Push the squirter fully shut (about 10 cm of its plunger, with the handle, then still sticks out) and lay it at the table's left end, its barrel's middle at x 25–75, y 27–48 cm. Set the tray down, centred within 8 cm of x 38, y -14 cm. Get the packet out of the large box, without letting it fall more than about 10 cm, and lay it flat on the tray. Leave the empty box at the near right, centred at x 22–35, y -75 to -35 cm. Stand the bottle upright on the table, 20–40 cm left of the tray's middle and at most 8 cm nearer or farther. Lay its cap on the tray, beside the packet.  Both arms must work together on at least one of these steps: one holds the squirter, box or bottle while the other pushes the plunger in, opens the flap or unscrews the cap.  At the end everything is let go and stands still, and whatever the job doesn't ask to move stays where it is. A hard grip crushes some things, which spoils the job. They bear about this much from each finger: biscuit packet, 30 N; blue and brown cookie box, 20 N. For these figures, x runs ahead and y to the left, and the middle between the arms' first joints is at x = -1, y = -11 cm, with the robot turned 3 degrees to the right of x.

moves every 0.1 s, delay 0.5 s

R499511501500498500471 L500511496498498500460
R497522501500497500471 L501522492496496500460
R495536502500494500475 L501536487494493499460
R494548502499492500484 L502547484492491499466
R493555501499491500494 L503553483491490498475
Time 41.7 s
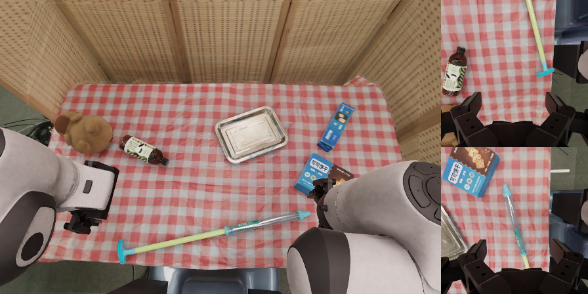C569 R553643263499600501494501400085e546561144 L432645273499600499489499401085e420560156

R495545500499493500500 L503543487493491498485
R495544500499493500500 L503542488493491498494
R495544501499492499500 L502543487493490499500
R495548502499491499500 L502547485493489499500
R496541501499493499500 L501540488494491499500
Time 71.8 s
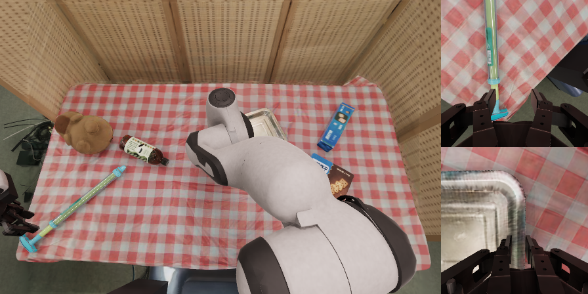C569 R501714333501600499408501461018e533583243 L362686263519596481566473430048e412553202

R502494457502478502490
R503494462502480502490
R503494459502478502490
R504494457502477502490
R504494463502479502490
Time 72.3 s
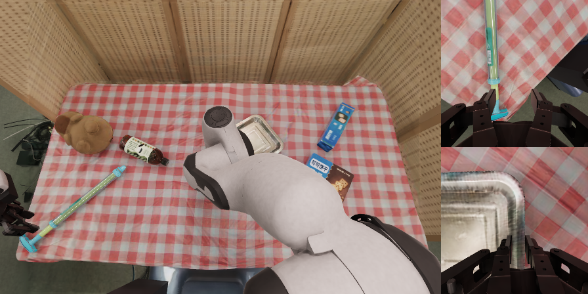C569 R500713316502600498419500442018e534575235 L362686263519596481566473430048e412553202

R505494460502478502490
R506494458502476502490
R505495466502479502490
R506495463502477502490
R507494461502475502490
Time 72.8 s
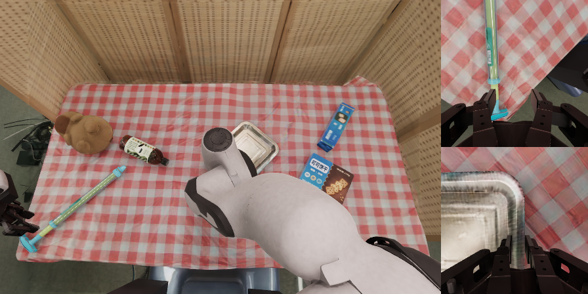C569 R500713299502600498435500424017e536568228 L362686263519596481566473430048e412553202

R506495470502479502490
R507494467502478502490
R508494464502475502490
R509495460502472502490
R510495457503470502490
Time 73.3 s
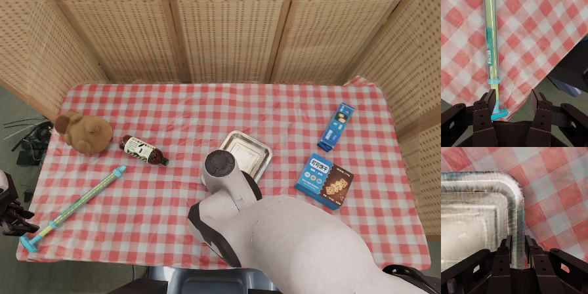C569 R501713286501600498453499412017e537564222 L362686263519596481566473430048e412553202

R508494470503477501490
R508494473503479501490
R508494478503480501490
R507495481502480502490
R507497483502482502490
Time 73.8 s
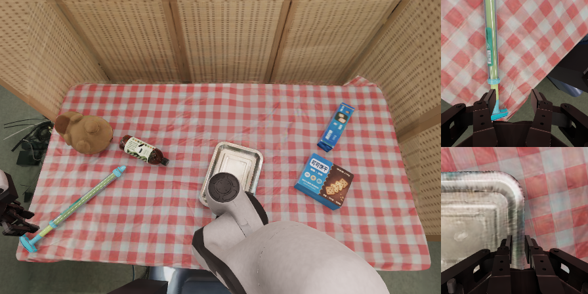C569 R504713272501600498477498403017e538560215 L362686263519596481566473430048e412553202

R506499486502484502490
R505500489502486502490
R503500491502488502490
R502501494502489502490
R502503496502490502490
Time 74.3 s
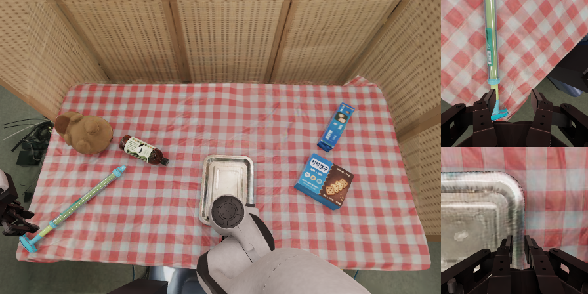C569 R506713261501600498499498400017e539557209 L363686263519596481566473430048e412553202

R501504497502491501490
R501505499502492501490
R500505501501494501490
R499504502501496502490
R497504502501497502490
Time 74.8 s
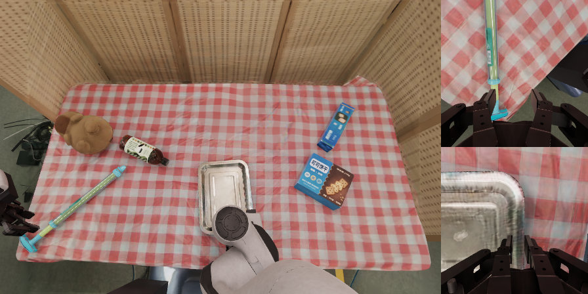C569 R507714257501600499508499400017e539557207 L363686263519596481566473430048e412553202

R497504502501497502490
R497504503501497502490
R497504503501497502490
R496503503
R497503502
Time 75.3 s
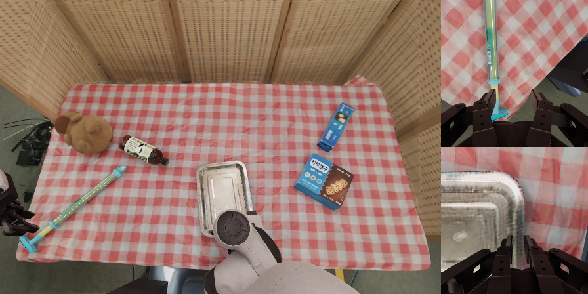C569 R508714256501600499512499401017e539557207 L363686263519596481566473430048e412553202

R498501502
R499501502
R500500502
R500500502
R500499502
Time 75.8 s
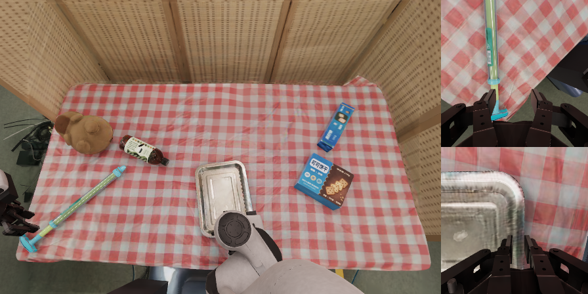C569 R508715256500600500514500401017e539557208 L363686263519596481566473430048e412553202

R500499502
R500499502
R500500502
hold
hold
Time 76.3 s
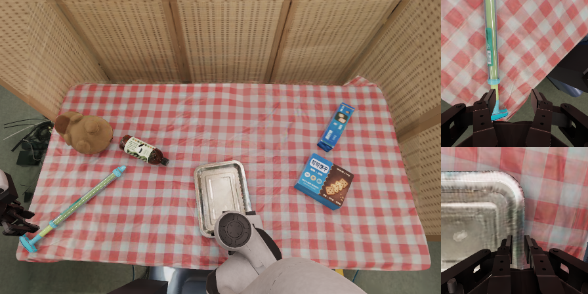C569 R508715256499600501515501401017e539557209 L363686263519596481566473430048e412553202

hold
hold
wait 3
R501500499500500500540 L508499501500500500460
R500500498500500500540 L516497503500500500460
R500500498500500500540 L530495505500500501460
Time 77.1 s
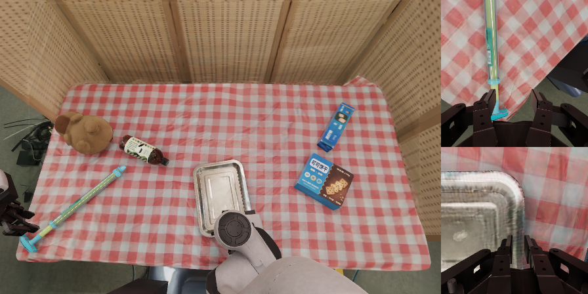C569 R507715256499600501515501401017e539557209 L363686263519596481566473430048e412553202

R500499498500500500540 L543492507500500501465
R500499499500500500540 L541493506500499501474
R501489500500499500540 L546492505501498501484
R501480501500499500531 L548491504501498501493
R501478501500499499522 L540493502
R508469510501499499513 L542492502
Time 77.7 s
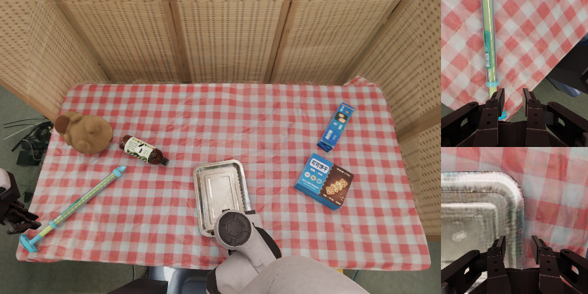C569 R507716256499600500515500401045e539557209 L367685264520596480565472429016e413553200

R514463518 L543492502500498502500
R516464519 L540493502500497502499
R521468525501498499500 L540493502500497502499
R524473528501497499500 L540494502
R527478532500496500500 L540494501
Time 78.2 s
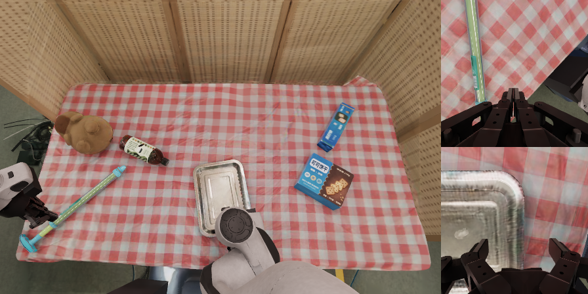C569 R508711258498600499516499401085e540556204 L382683267520596480564472429001e416552195

R532482533499495501500 L541494501
R534484532498493502500 L542493501
R534486530498492502500 L541493501
R535488527497491503500 L541494501501499501499
R535491525497490504500 L540495501
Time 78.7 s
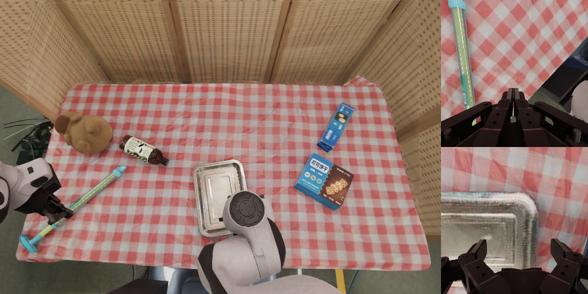C569 R515703267498600500518500402085e541554198 L393681269520596480565472429001e419552191

R536492523497489504500 L540495500501499500499
R537494523496488505500 L539496499501500499499
R537494522496487505500 L539497498501501498499
R537494523496487505500 L538498498502501498499
R524496517497491504500 L528499496
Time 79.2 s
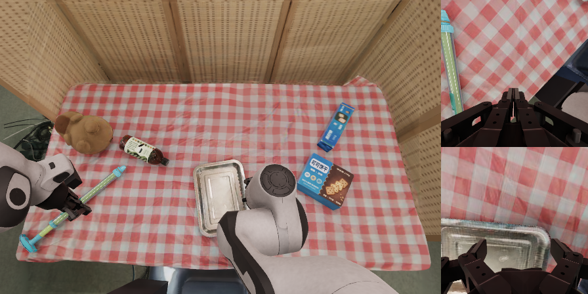C569 R531698279496600498530499404085e545554199 L408678271520596480564472428001e420552187

R524495517497491504500 L528500496502501498499
R525495518497489505500 L529501496502502497499
R531494521497487505500 L533501497503503495499
R524495517498491504500 L526502497503503496499
R526495519497491504500 L526503497503505496499
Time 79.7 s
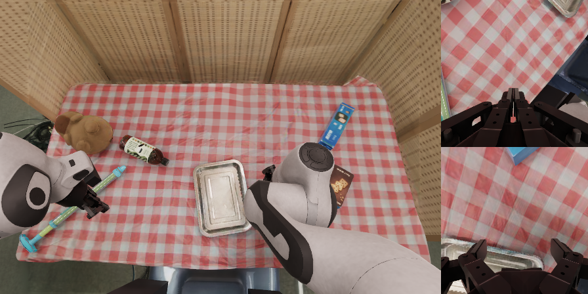C569 R546696286493600494542497409085e549555203 L420677272524595481560470426001e421552185

R527495519497490504500 L528503497504506495499
R532494522497488505500 L532504497505507493499
R525495518497491504500 L525504497504505495499
R528495519497490504500 L525505497504505495499
R529495520497489504500 L526505498505505495499
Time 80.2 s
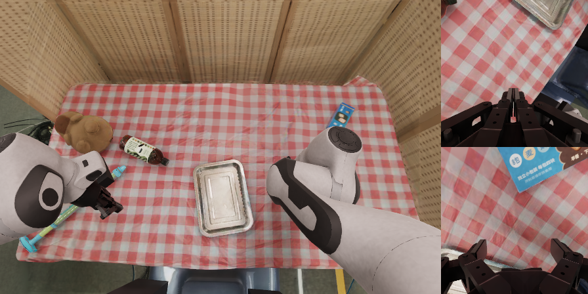C569 R558694291490599490553497415085e553557208 L429676272529594481556467424001e421552185

R534494523497487504500 L530506498505506494499
R526495519497490502500 L523506498505505496499
R529496521497490502500 L524507499505505496499
R530497522497489502500 L525508499505506495499
R535497525497488503500 L530508499505506493499
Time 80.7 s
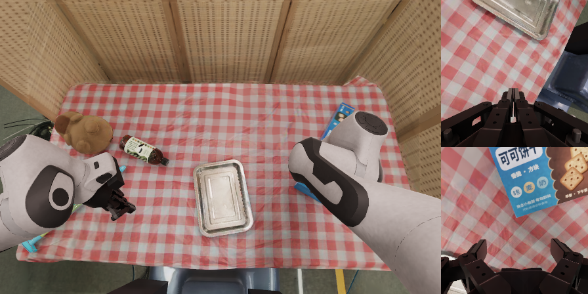C569 R571692297486598486565498424085e558560214 L440676272537591481545464419001e421552185

R539500528497489503500 L532509499505507493499
R541503529497490503500 L532510499505507493499
R540506530497490503500 L531511500505507493499
R537509531497491502500 L530511500504507494499
R533510530498493502500 L527511500504506495499
